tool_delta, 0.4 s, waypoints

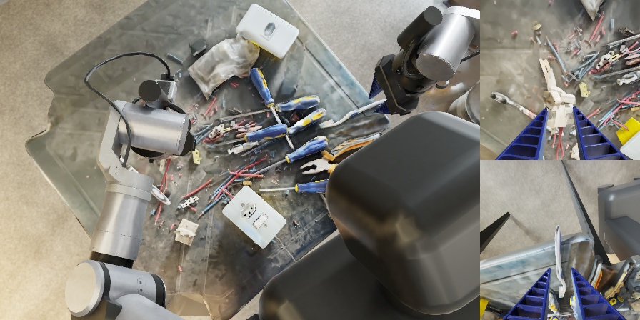R 291 1234 358, -17 98 -6, 34 0 -94, 30. L -144 1188 255, 2 99 15, 99 -1 -11, 36. Camera 1276, 0 98 19, 100 0 0

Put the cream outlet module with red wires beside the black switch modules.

R500500500500500500499 L522648504506497452496
